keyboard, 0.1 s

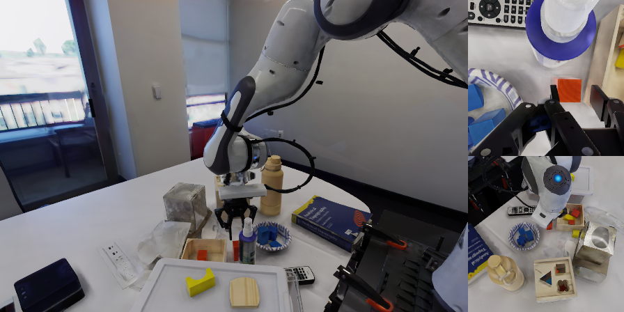R 5 499 590, 5 95 -30, -99 -1 -17, 39. Camera 590, 0 36 93, 100 1 0

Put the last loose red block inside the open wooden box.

> a1 f5
